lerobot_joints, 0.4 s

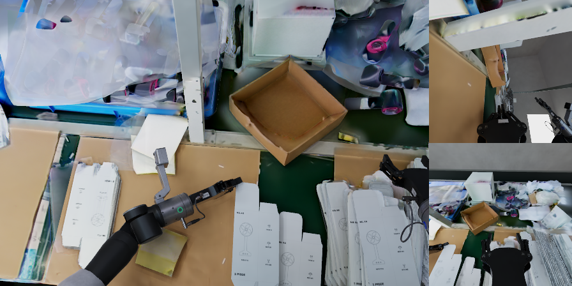R joints 8 60 -7 -132 96 47 -50, 465 -234 241, 80 13 -58, 15 -99 -1, 70. L joints 2 39 29 -88 -106 26 -17, 430 94 22, 59 -78 -19, 2 -21 98, 2. Camera 97 93 1052, 38 7 -92, 18 -98 0
{"right_j1.pos": 7.9, "right_j2.pos": 60.2, "right_j3.pos": -7.0, "right_j4.pos": -132.4, "right_j5.pos": 96.0, "right_j6.pos": 47.2, "right_j7.pos": -50.0, "right_grip.pos": 100, "left_j1.pos": 1.7, "left_j2.pos": 39.0, "left_j3.pos": 29.0, "left_j4.pos": -87.8, "left_j5.pos": -106.3, "left_j6.pos": 26.2, "left_j7.pos": -17.5, "left_grip.pos": 2}

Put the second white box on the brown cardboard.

{"right_j1.pos": 7.9, "right_j2.pos": 60.2, "right_j3.pos": -7.0, "right_j4.pos": -132.4, "right_j5.pos": 96.0, "right_j6.pos": 47.2, "right_j7.pos": -50.0, "right_grip.pos": 100, "left_j1.pos": 3.4, "left_j2.pos": 44.9, "left_j3.pos": 24.5, "left_j4.pos": -84.9, "left_j5.pos": -108.3, "left_j6.pos": 27.1, "left_j7.pos": -18.7, "left_grip.pos": 0}
